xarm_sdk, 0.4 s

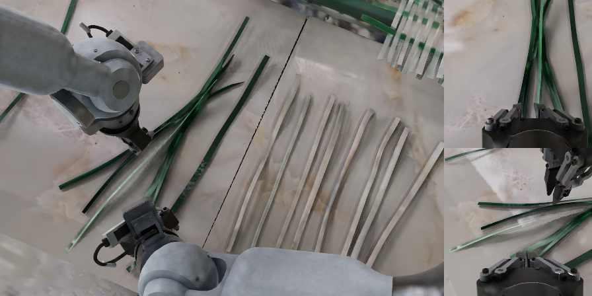R 281 167 12, 33 44 -83, 80 -60 0, 5. L 377 212 44, 1 0 -100, -30 -95 -1, 22. Camera 173 -28 956, 27 11 -96, 37 -93 0
right.set_servo_cartesian([281.2, 166.8, 11.9, -179.8, -33.4, 53.3])
right.set_gripper_position(44)
left.set_servo_cartesian([377.3, 212.4, 44.3, -179.7, -0.5, -17.6])
left.set_gripper_position(213)

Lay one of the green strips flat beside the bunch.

right.set_servo_cartesian([281.2, 166.9, 12.0, -179.8, -33.4, 53.3])
right.set_gripper_position(46)
left.set_servo_cartesian([373.5, 202.6, 42.7, -179.8, 0.1, -17.6])
left.set_gripper_position(215)
